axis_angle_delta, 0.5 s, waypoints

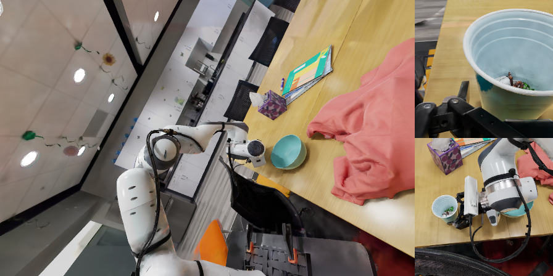R 649 149 54, 51 72 -48, 81 -58 -1, 87. Camera 80 -564 568, 56 80 -22, 24 -42 -88

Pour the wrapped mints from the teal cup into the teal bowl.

position: 0.5 0.0 -0.4; rotation: -0.88 0.42 -0.23 1.5; gripper: 8.1
